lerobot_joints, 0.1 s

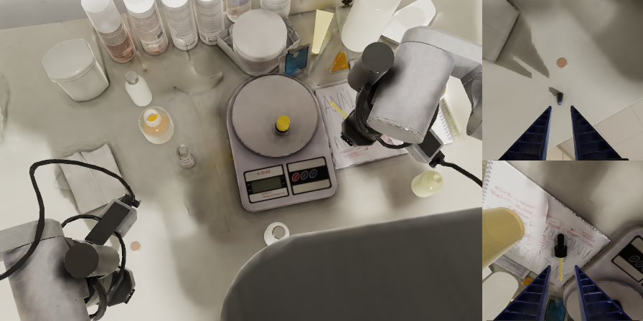R joints -43 -50 49 -108 -48 87 108, 355 -201 68, 9 -9 -99, -63 77 -13, 35. L joints -34 77 -69 -138 44 70 49, 173 244 59, 5 -4 -100, -60 -80 0, 29. Camera 139 37 895, 21 -3 -98, -16 -99 0
{"right_j1.pos": -43.1, "right_j2.pos": -49.9, "right_j3.pos": 48.8, "right_j4.pos": -107.5, "right_j5.pos": -47.8, "right_j6.pos": 86.9, "right_j7.pos": 108.4, "right_grip.pos": 34, "left_j1.pos": -33.9, "left_j2.pos": 77.0, "left_j3.pos": -69.3, "left_j4.pos": -138.2, "left_j5.pos": 43.9, "left_j6.pos": 69.8, "left_j7.pos": 48.8, "left_grip.pos": 28}

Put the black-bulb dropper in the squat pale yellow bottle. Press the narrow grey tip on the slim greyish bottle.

{"right_j1.pos": -43.0, "right_j2.pos": -49.9, "right_j3.pos": 48.8, "right_j4.pos": -107.5, "right_j5.pos": -47.8, "right_j6.pos": 86.9, "right_j7.pos": 108.4, "right_grip.pos": 35, "left_j1.pos": -34.5, "left_j2.pos": 76.5, "left_j3.pos": -69.3, "left_j4.pos": -137.7, "left_j5.pos": 45.3, "left_j6.pos": 71.2, "left_j7.pos": 48.8, "left_grip.pos": 27}
